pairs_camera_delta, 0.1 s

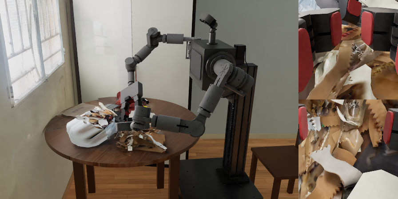R -114 150 1973, 4 83 -55, -73 40 56, 106. L -136 159 1892, -18 7 98, 98 -1 19, 36. Camera 880, 0 -94 -34

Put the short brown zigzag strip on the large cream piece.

R: position x=+0 y=+0 z=+0 | L: position x=-2 y=+1 z=+2 rotation rx=+0.9 ry=+0.5 rz=+0.3 grip=+11
